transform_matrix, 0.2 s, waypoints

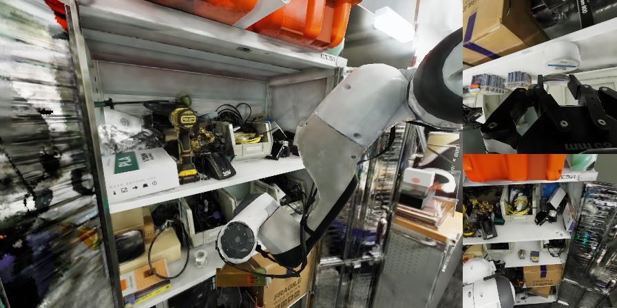R 659 162 63, 65 -37 -66, 48 88 -2, 42. Camera 166 448 529, 86 -46 -22, -47 -88 1
matrix: -0.585 0.480 0.653 0.659 0.303 0.877 -0.373 0.162 -0.752 -0.020 -0.659 0.063; gripper: 0.042

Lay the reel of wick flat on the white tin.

matrix: -0.563 0.476 0.675 0.672 0.302 0.879 -0.368 0.168 -0.769 -0.004 -0.639 0.052; gripper: 0.002
